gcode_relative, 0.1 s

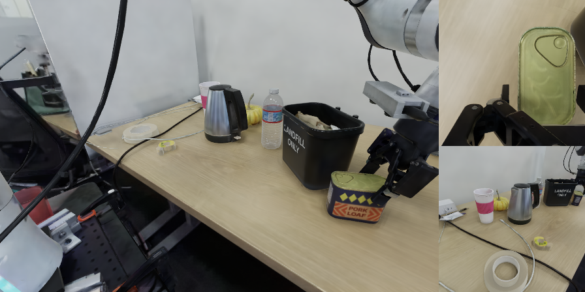R 547 -341 71, -20 30 -93, 85 53 -1, 76. Camera 121 -400 356, 57 67 -47, 74 -67 -6

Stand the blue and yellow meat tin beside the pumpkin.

G91 G1 X0.2 Y-0.4 Z-0.1 A0.0 B0.0 C0.0 S76.0
